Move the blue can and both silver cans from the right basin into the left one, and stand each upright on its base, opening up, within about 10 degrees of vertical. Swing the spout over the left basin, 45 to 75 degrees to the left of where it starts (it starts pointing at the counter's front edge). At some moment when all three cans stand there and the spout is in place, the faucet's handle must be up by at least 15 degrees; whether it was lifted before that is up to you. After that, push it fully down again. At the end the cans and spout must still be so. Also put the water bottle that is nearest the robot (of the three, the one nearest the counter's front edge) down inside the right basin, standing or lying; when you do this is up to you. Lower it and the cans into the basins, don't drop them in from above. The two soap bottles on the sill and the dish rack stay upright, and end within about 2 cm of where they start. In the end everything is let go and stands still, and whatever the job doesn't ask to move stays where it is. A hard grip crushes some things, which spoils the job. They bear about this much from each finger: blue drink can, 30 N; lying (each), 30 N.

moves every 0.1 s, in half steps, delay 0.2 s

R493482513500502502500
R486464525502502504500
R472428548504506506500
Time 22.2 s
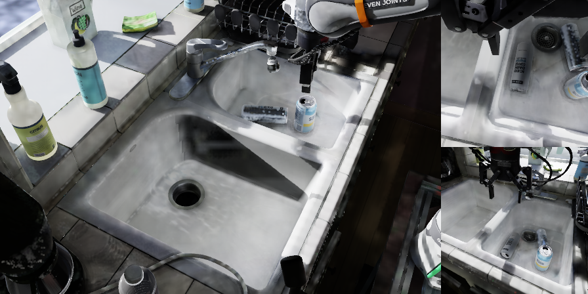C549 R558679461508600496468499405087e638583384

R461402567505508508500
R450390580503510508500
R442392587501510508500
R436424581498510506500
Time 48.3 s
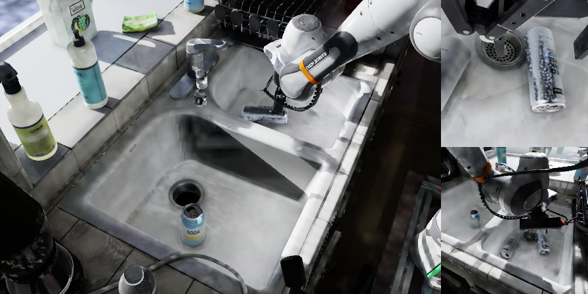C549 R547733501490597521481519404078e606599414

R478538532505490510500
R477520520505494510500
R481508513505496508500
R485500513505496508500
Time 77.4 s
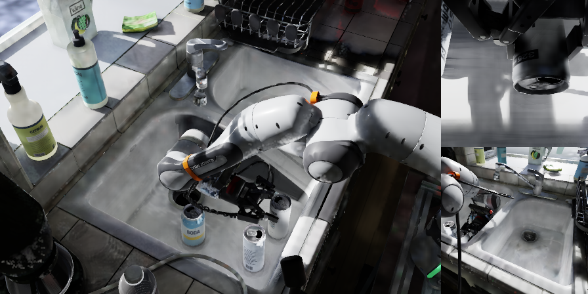C549 R543743406589508455455503411056e563668406

R494504494496506502500
R496504496
R498502496
R500502496
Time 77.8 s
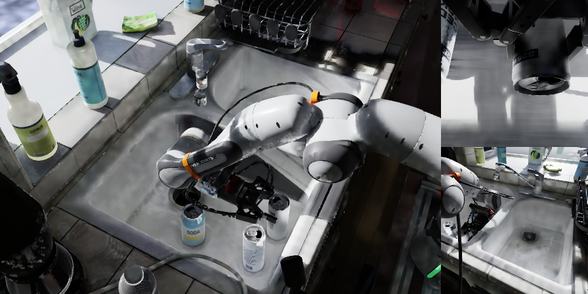C549 R542743405588509453453501412056e563668406

R500502496
R502500496
hold
hold
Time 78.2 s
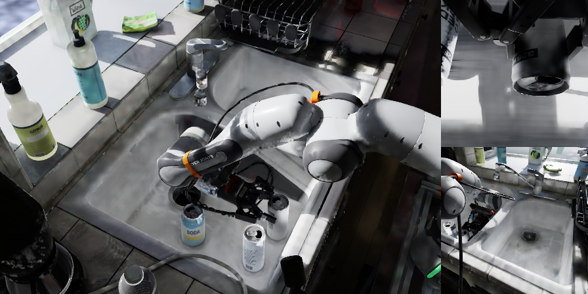C549 R542743405587509452452500412056e563669407

hold
hold
hold
R502500502500500500522
R502500502500500500522
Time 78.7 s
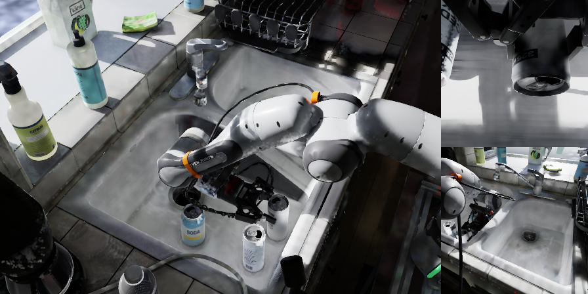C549 R542743405587508452452500412056e563669407

R502500502500500500518
R500498502500500500509
R498496502
R498494502
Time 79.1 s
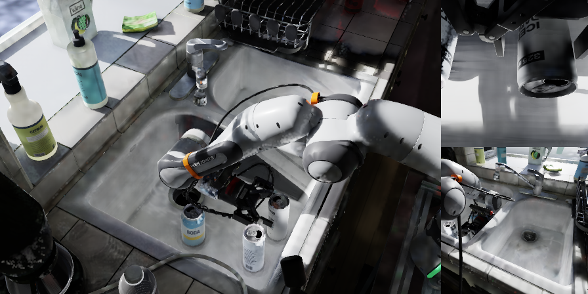C549 R542744404587508452452500412078e563669407

R498494502
R498494502
R498494502
R498494502
R498494502
R492482505
R485470509
R481448509500496498500
R479432510500492498500
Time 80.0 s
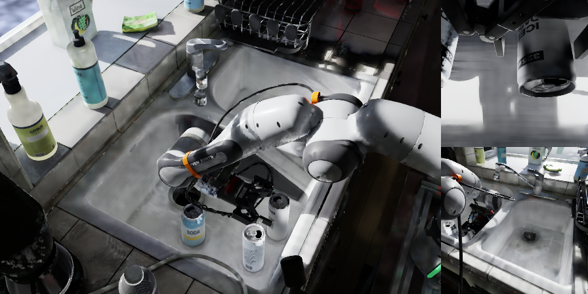C549 R541743405587509452452500412078e563669407

R484412503500488496500
R490398497498482494500
R501370486496474494500
R508348477491468493500
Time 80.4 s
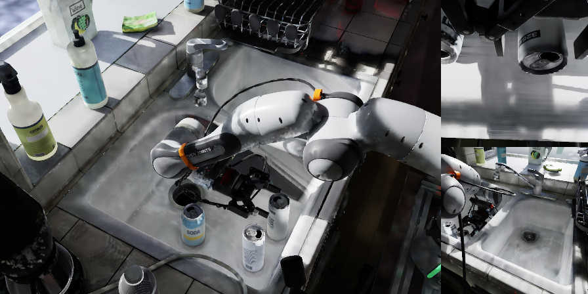C549 R538733406588508453453500412078e563667406

R517328463482464495500
R523316454474464498500
R520316446460470507500
R514318441449476514500
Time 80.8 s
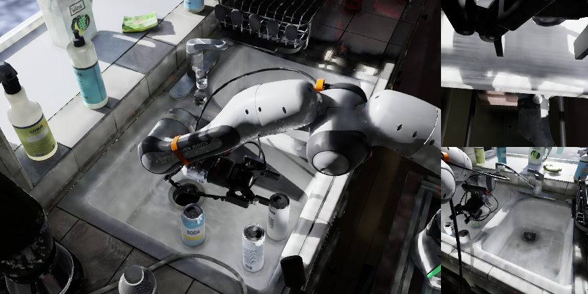C549 R536713403593505464464497407078e562656402

R501334438436484527500
R489350437428492536500
R477372432423496544500
R469388430422498550500
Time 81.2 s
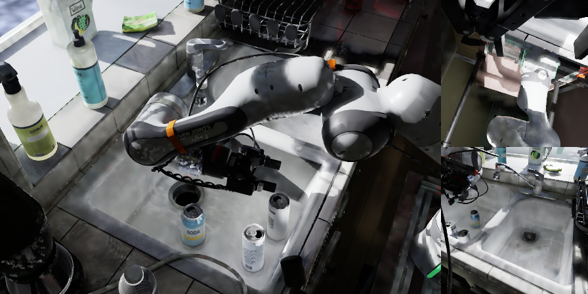C549 R535686393596507473476471407078e564639397

R459406431422498558500
R449420430425496564500
R436434427431494571492
R430442423436490575492
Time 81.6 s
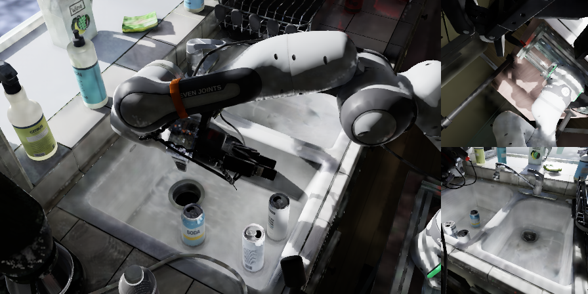C549 R530668382593521470490436424078e568628395

R420450422440488579495
R412456420442486581500
R402462421448482582500
R396466424450480584500
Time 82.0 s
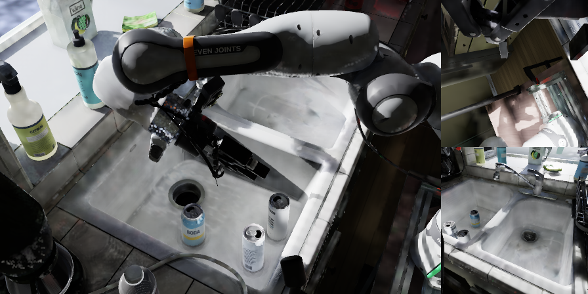C549 R520658370582543463520417447070e572622394

R386470422457478588500
R380472421461476589500
R372474420467474591500
R368476420471472590500
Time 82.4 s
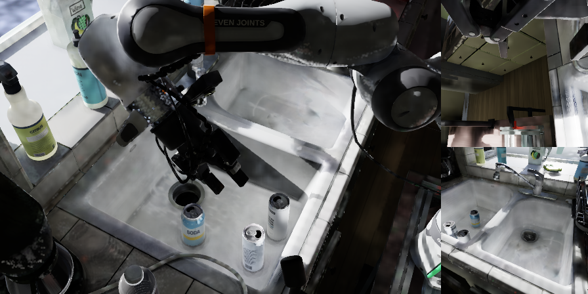C549 R505651358562565456557424469070e574617391

R366482422477470592500
R366488424485468591500
R380502431492468585500
R395514436500470576500
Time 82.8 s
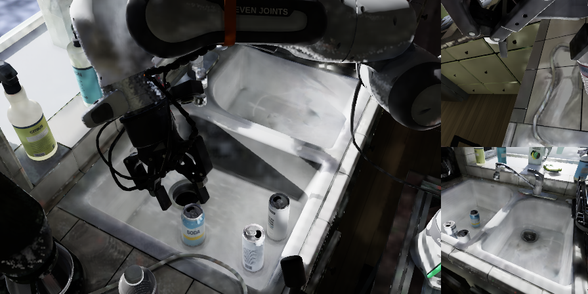C549 R488646347537578450585450483070e577613388

R422532448505474562500
R443548458508478548500
R468558474509482533500
R483564487510486521500
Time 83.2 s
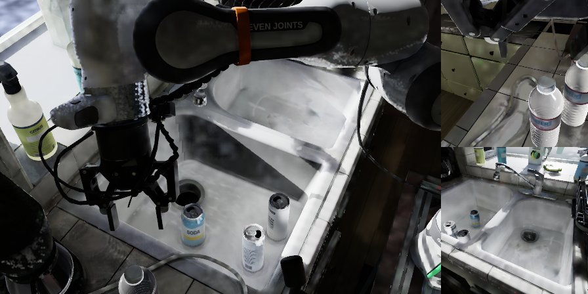C549 R469644333508584447599488496070e579609384

R494552500509490513500
R499536508509492509500
R501524512509492509500
R501518514507492510500
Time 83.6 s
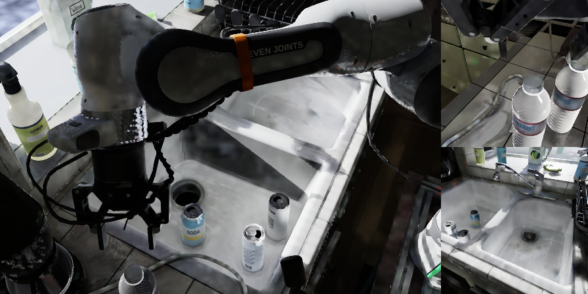C549 R465650329503585447600496499070e581607383

R501516514507494510500
R501516514507494508500
R503516512506494506500
R503512508504496504500
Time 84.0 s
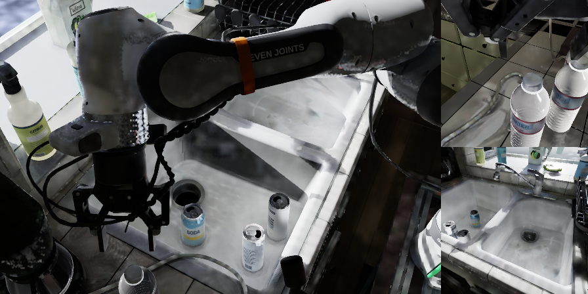C549 R465651329502585448600498500070e582607383

R500506504
hold
hold
hold
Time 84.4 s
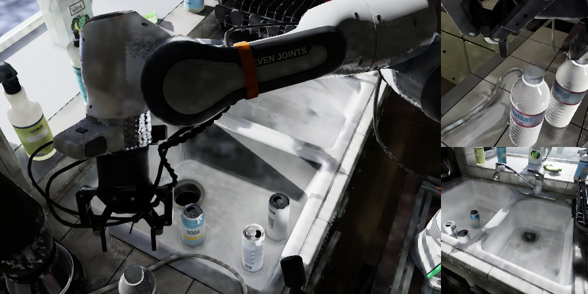C549 R466652331501587450600500503070e583606383

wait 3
R498516494
R497532488
R496554480
R496570474
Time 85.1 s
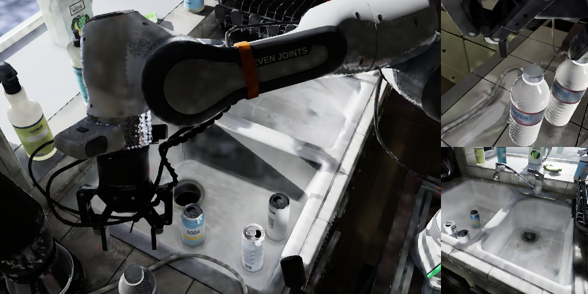C549 R466653331501587450600500502070e583605383

R498568470
R499560466
R500548468
R498538470
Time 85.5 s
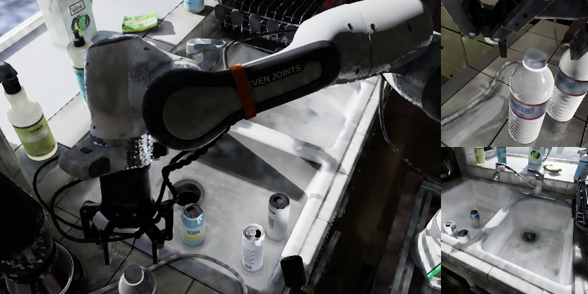C549 R465662329501587451600500502070e583605383

R496524478
R495514482
R495506486
R495504488
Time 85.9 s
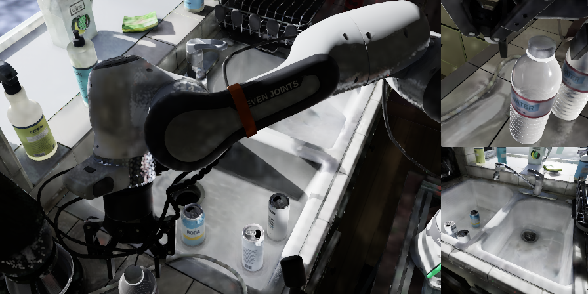C549 R466667326501587451600500502070e583605383

R495502488
R495502488
R495502488
R495502490
R495502492
R496500496
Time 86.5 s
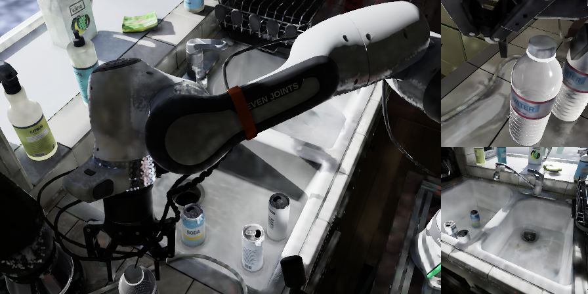C549 R466668325501587451600500502070e583605382

R496498498
R496496498
R496494498
R496494498
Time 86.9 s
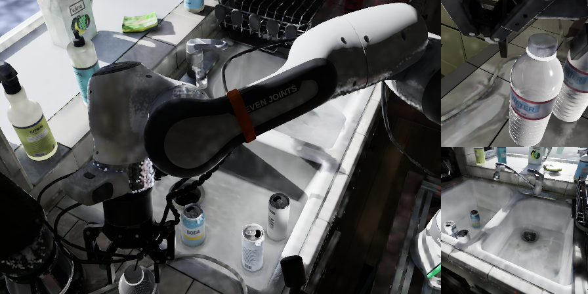C549 R466669324501587451600500502070e583606382

R498496498
hold
hold
hold
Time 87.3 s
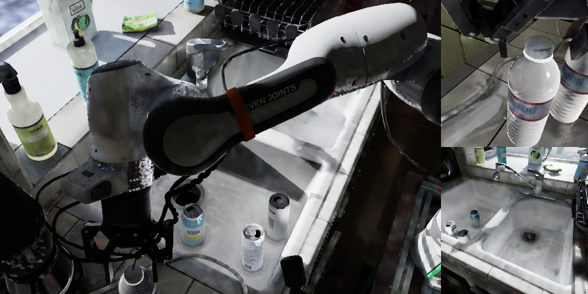C549 R465668324500587450600501502070e582606382

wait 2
R504498502
R504498502500500498460
R504500502502500498460
R504500502502500498460
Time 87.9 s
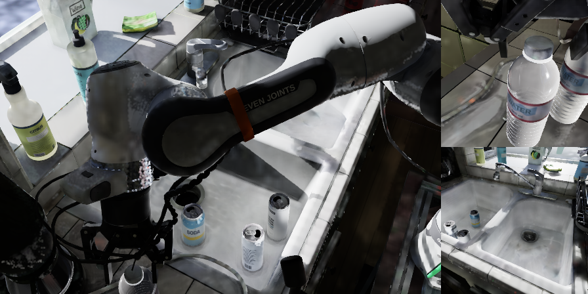C549 R465668324500587450600501502068e582606382

R504500502502500498460
R502500502500500498460
R502500502500500500463
R502508504502500498469
